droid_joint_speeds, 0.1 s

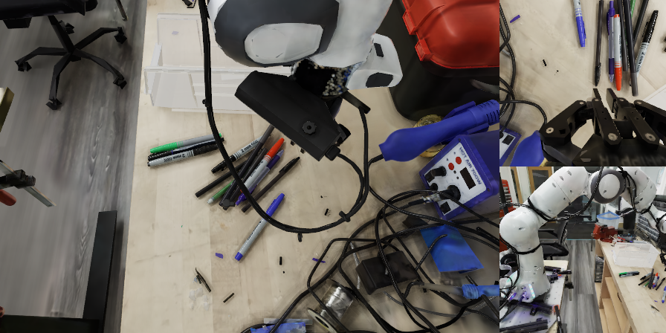R joints 8 51 -2 -73 2 124 -36, 743 81 66, -1 -1 -100, -65 76 0, 18. Camera 623 -206 546, 5 46 -89, 100 -9 1

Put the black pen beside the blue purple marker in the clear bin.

[-0.02, -0.01, 0.00, -0.15, 0.01, 0.15, -0.03, 0.79]
